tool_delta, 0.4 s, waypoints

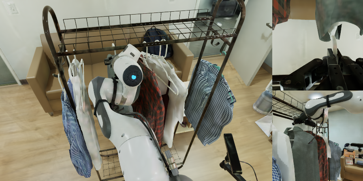R -107 485 754, -28 35 89, -95 0 -30, 7. Camera 1426, 0 69 72, 100 0 0

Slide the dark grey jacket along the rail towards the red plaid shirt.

R499452494501500502494
